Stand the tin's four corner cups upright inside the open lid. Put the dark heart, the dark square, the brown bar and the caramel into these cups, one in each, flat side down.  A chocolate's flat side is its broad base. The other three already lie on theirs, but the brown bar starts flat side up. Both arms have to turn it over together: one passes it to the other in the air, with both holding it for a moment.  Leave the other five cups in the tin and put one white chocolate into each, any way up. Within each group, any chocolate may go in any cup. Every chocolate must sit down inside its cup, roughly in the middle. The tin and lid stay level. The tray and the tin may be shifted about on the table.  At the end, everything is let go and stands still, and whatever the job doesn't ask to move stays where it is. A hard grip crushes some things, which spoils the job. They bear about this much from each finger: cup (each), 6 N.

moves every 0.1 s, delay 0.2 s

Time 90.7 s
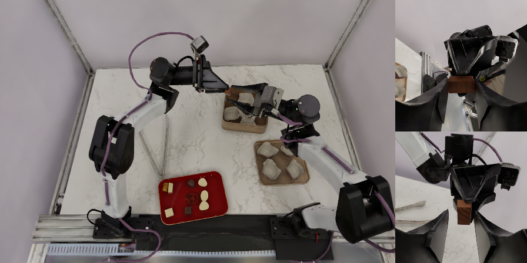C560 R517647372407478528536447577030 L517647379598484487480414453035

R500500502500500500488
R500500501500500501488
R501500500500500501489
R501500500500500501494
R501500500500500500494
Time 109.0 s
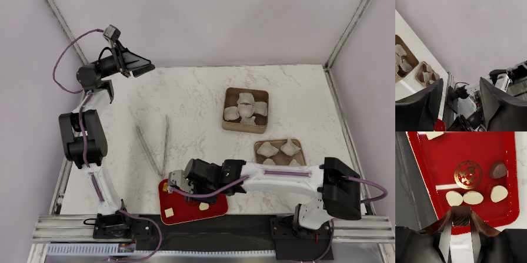C560 R504714317458590509514497599024 L456647405595483526499414449051

R563494527499522501500
R561497526499521501500
R561500524498519500500
R560501523498517500500
R559502522498515500500
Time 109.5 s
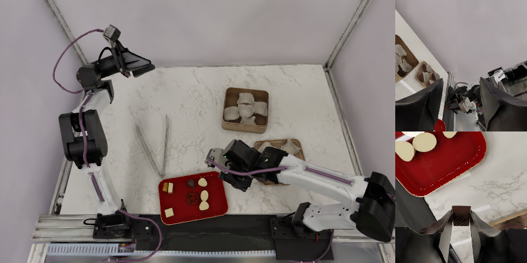C560 R529713327465592518542498591024 L456647405595483526499414449051

R559502521499514500500
R559502521499513500500
R558502522499512499500
R558503522499511499500
R557503523500510499500
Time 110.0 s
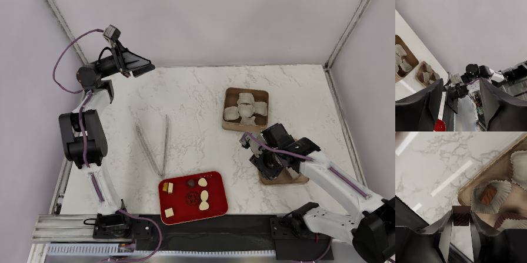C560 R555714337475594524566499575024 L456647405595483526499414449051

R552502523500509500500
R546500524501508500500
R534496524503504501500
R525493523505502501500
R512492519506499501500
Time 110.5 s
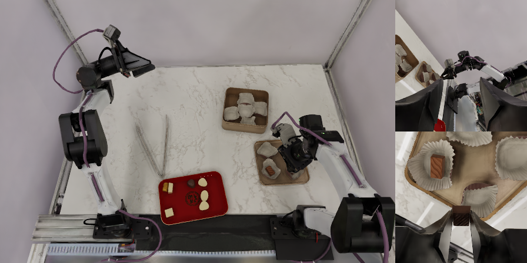C560 R578718342483596521580501560024 L456647405595483526499414449051

R503492515506498501500
R498492514506498501500
R497492513506499502500
R497492513506499502500
R497492513506499502500
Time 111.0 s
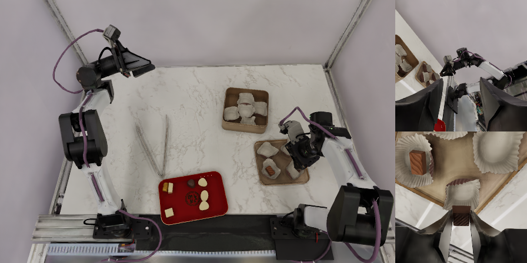C560 R582718343483596522580501559024 L456647405595483526499414449051

R498492512506499502500
R499494510505500501500
R499497506503500501500
R499499503
hold
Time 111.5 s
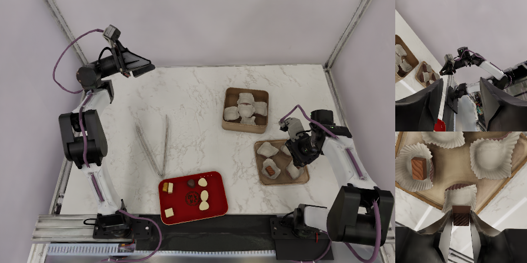C560 R581716346481595526580500560024 L456647405595483526499414449051

hold
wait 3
R501506498
R501512498
R500516497
R500520494
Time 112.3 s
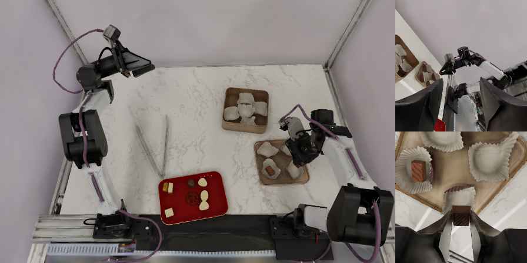C560 R581716347481594527580499560024 L456647405595483526499414449051

R500521493
R500520494
R500520495
R500520495
R500520494
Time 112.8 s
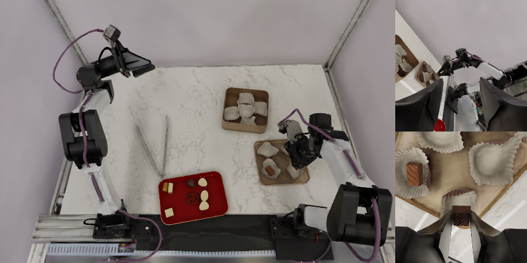C560 R581721346481594528580498560024 L456647405595483526499414449051

R500520493
R500519493
R500518494
R500518494
R500518493497500500500
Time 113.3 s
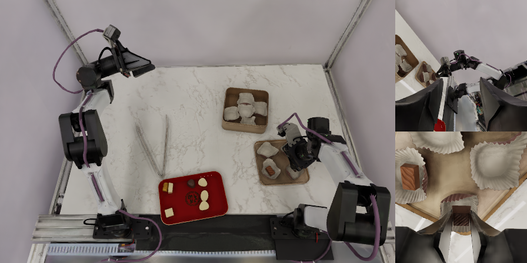C560 R581726346481594529580498560024 L456647405595483526499414449051

R500515492497500500500
R500512493497500500500
R500510493497500500500
R500509493497500500500
R500510492496500500500
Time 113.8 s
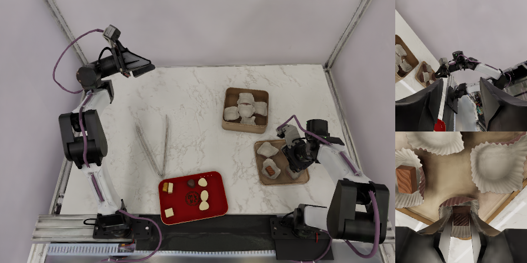C560 R581727346481594529580497560024 L456647405595483526499414449051

R500510491496500500500
R500509492496500500500
R500505495
R500502498
R501500499
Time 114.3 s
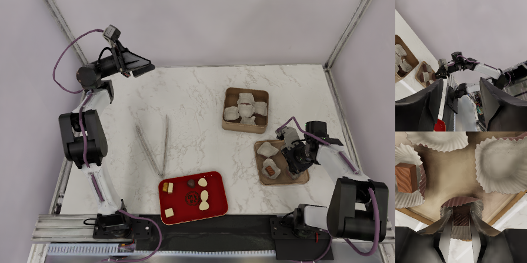C560 R580730345481594526580499560024 L456647405595483526499414449051

hold
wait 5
R500500500500500499514
hold
R500500500500500499496
R501500500500500499488
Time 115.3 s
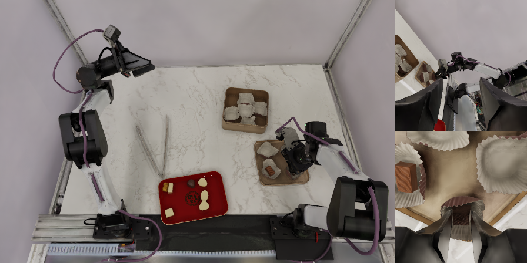C560 R581730344481595526580499560036 L456647405595483526499414449051

R501500500500500500490
hold
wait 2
R499500500500500500506
R499500500500500500506
hold
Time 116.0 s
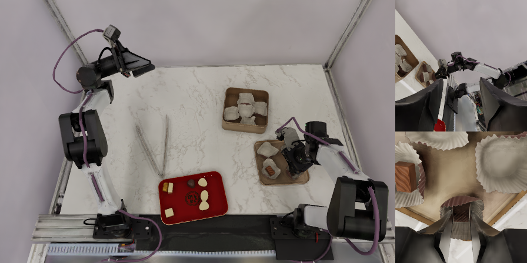C560 R581730344481595526580499560024 L456647405595483526499414449051

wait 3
R501495500
R501490501
R501481502
R500471505
R487457507502499500500
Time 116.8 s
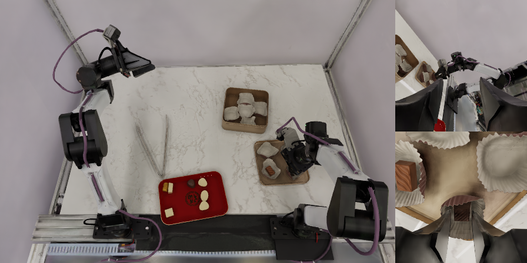C560 R581729344481595525580500560029 L456647405595483526499414449051

R474450505
R447462496500498502507
R428478488499499504507
R417493482497501504509
R416497483497505504505
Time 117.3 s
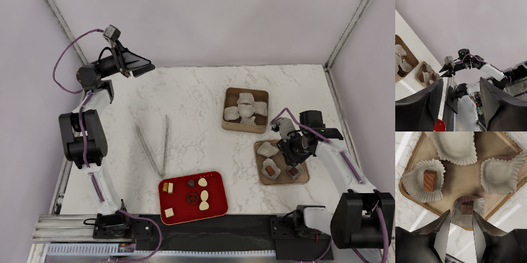C560 R568715346479593528574497567035 L456647405595483526499414449051

R417498488499507504508
R416496495501509505505
R412492501504509506508
R408489504505509507505
R407490503506508507508
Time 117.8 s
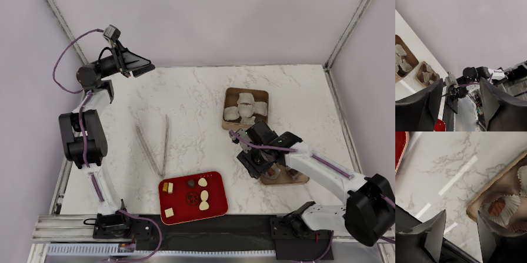C560 R536717337476595521569502572044 L456647405595483526499414449051

R406490502505508508505
R409494500505507507507
R410496499504506507500
R421503499504506506500
R431509499504505506500
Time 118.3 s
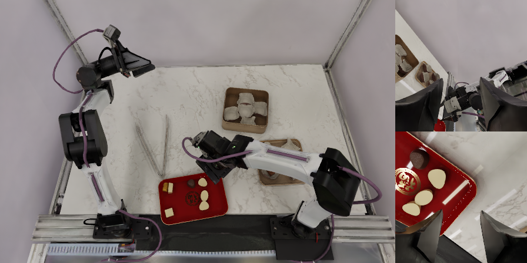C560 R502717334473593523569502572055 L456647405595483526499414449051

R449510500503505505500
R460508502503505504500
R472501504503504504500
R480496505504503504500
R486493504504503504500
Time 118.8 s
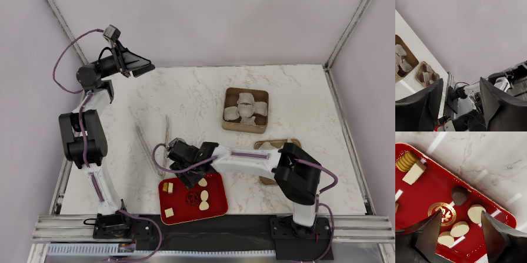C560 R485723332472593524571503570055 L456647405595483526499414449051

R488493503503502504500
R488493503503502504500
R488493502503501504500
R489494502503501503500
R492495502502501502500
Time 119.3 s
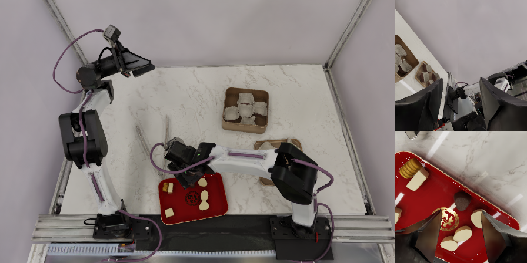C560 R483722333471592526572503569055 L456647405595483526499414449051

R496498502
R500502501
R502504500
R502503500
R502502500
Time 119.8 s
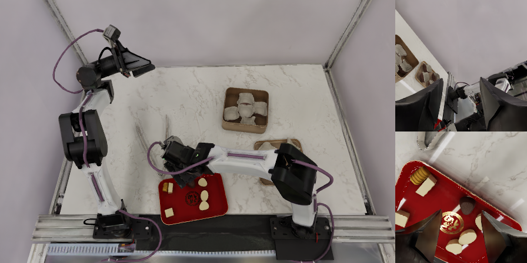C560 R481721333469591528573503569055 L456647405595483526499414449051

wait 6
R502506501498506499494
R502511502497512497494
R503517502497512496488
R504518501497509495492
R504514500498505496494
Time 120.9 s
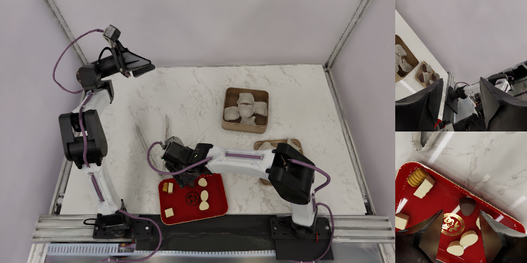C560 R481725333474592528577503563046 L456647405595483526499414449051

R503506501499503497500
R503504501500502497500
R503505501500501497500
R503506501499501497500
R503507500499501497500
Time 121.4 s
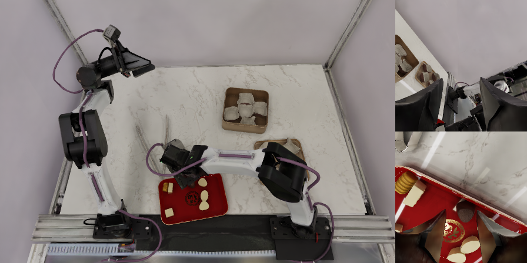C560 R482729333478594527579501561043 L456647405595483526499414449051

R503507500499501497500
R502504500
R502502501
R501499501
R501499501500501499494
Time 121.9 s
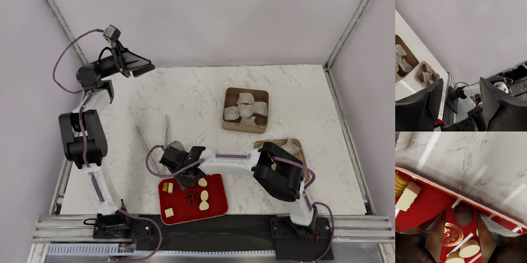C560 R483732333480594526579500561043 L456647405595483526499414449051

R501498501500501499494
R501498501500501499488
R501498501500501499488
R501499500500501499488
R502500500500500499488
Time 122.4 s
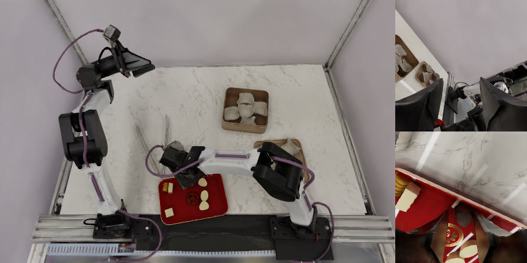C560 R482731333481595526579499561029 L456647405595483526499414449051

R501501500500500500488
R501500500500500500488
R501500500500500500494
R501500500500500500494
R501501500500500500494
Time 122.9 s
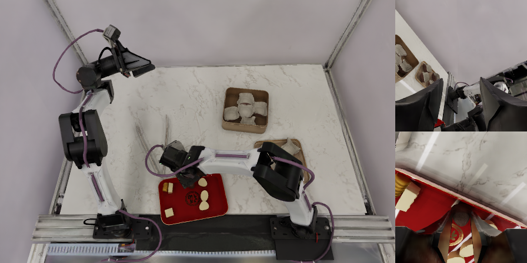C560 R483731333481595526580499560025 L456647405595483526499414449051

R501501500500500500504
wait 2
R498486501502500504500
R496471502503500508500
R502451507506500512500
R507432513508500516500
R529436522509498513500
R549451529508496508500
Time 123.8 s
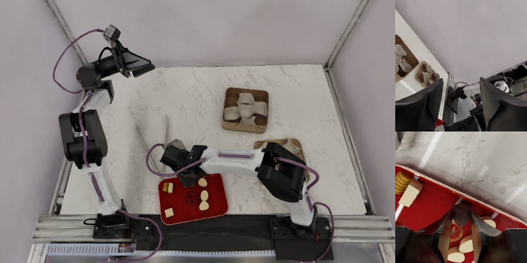C560 R483724333476593529580502560025 L456647405595483526499414449051

R566477531506494501500
R569491528504492498500
R562497525504490498500
R556496524505489499500
R552495524506488500500
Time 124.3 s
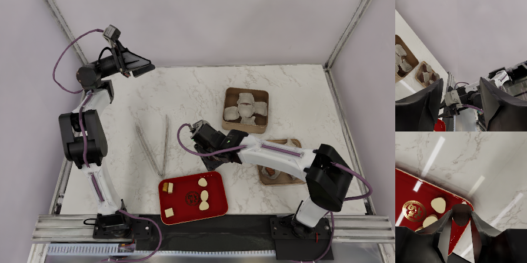C560 R509714346475590535581500558025 L456647405595483526499414449051

R551496525506488500500
R551498525506487500500
R551499525506487500500
R550499525506487500500
R550499526506486500500
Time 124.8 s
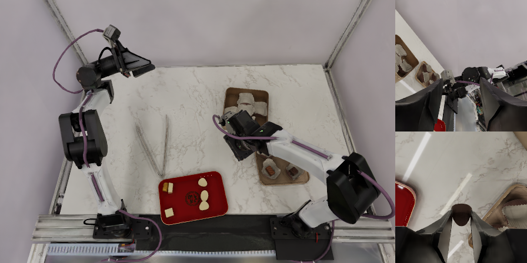C560 R534715356479590538579494561025 L456647405595483526499414449051

R544498525507486501500
R539498523507486501500
R527497517506486502500
R517496514506487502500
R504495510505488503500
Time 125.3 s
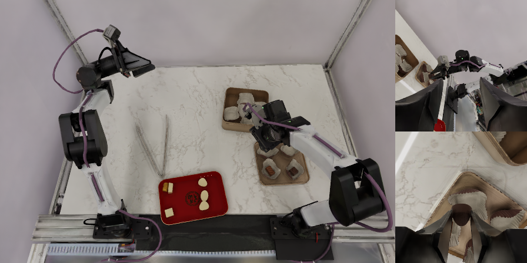C560 R556717364480590539577489563025 L456647405595483526499414449051

R496496506504490503500
R492496504504492504500
R491496504503494504500
R492496504503495504500
R492496503503495504500
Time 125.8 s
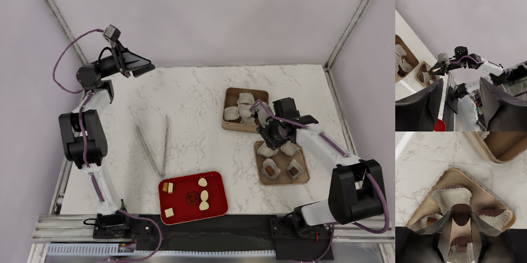C560 R559717366479590539573488568025 L456647405595483526499414449051

R493496503503496504500
R495497502502497503500
R497498501
R499498500
hold
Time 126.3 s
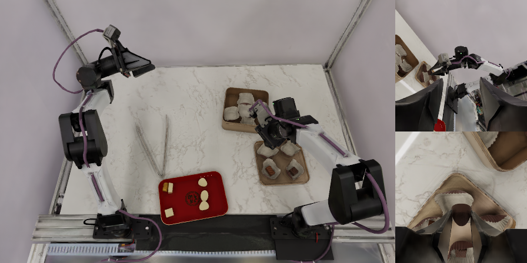C560 R557716367474588539570489571025 L456647405595483526499414449051

hold
hold
hold
hold
R502509498497501499500
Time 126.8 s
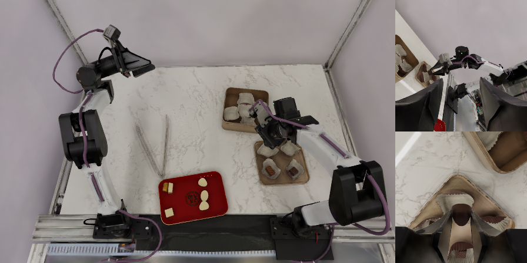C560 R557716367473588540569489571025 L456647405595483526499414449051

R502517497494501498500
R502523496492501497500
R502527497490501497500
R502528497489501497500
R502526497490501497500
R502523498491501497500
R501519500493501498500
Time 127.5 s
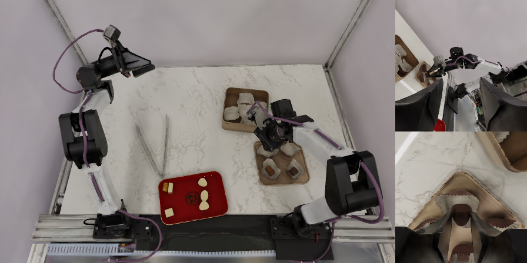C560 R557724365475592530569495572025 L456647405595483526499414449051

R501515501494501498500
R501512502495501498500
R501507503497501498500
R500503504
R500500505
